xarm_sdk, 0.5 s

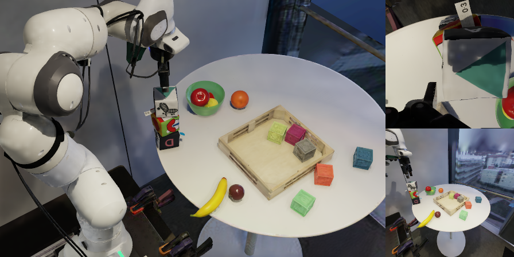R 384 258 286, 0 0 -100, 51 86 0, 88. Camera -116 -624 1194, 38 55 -75, 82 -57 0
arm.set_servo_cartesian([383.9, 257.5, 286.5, 179.9, 0.2, 149.1])
arm.set_gripper_position(848)

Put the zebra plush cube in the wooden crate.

arm.set_servo_cartesian([382.3, 257.0, 219.7, 180.1, 0.1, 149.2])
